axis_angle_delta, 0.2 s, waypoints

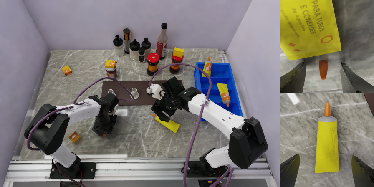R 242 -114 110, 25 42 -87, 86 -51 0, 68. L 173 176 13, 0 0 -100, -27 -96 0, 48. Camera -181 1 957, 53 -1 -85, -1 -100 0

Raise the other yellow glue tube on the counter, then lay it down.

right position: 0.9 0.6 -2.3; rotation: 0.63 -0.78 0.00 2.7; gripper: 6.9
left position: -0.4 0.3 1.3; rotation: 0.54 0.84 0.00 1.2
